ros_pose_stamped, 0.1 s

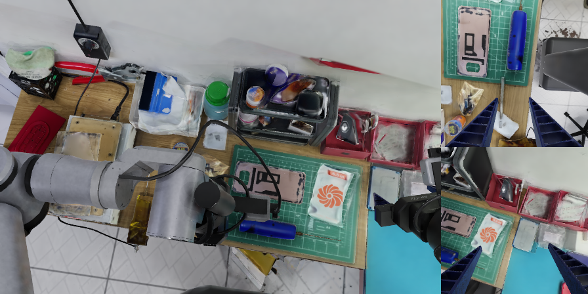R 342 -318 186, 55 15 -82, 27 -96 0, 103. L 260 14 120, 2 -28 -96, -100 -7 0, 48. Camera 168 9 961, 27 3 -96, 13 -99 0
right_pose: {position: {x: 0.3424, y: -0.3181, z: 0.1860}, orientation: {x: -0.946, y: -0.133, z: -0.294, w: 0.039}}
right_gripper: {position: 0.1034}
left_pose: {position: {x: 0.2597, y: 0.0136, z: 0.1202}, orientation: {x: 0.724, y: -0.675, z: 0.106, w: 0.096}}
left_gripper: {position: 0.0480}

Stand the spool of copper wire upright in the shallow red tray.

right_pose: {position: {x: 0.3451, y: -0.3109, z: 0.1839}, orientation: {x: -0.942, y: -0.136, z: -0.303, w: 0.042}}
right_gripper: {position: 0.0935}
left_pose: {position: {x: 0.2594, y: 0.0259, z: 0.1232}, orientation: {x: 0.731, y: -0.666, z: 0.113, w: 0.096}}
left_gripper: {position: 0.0486}
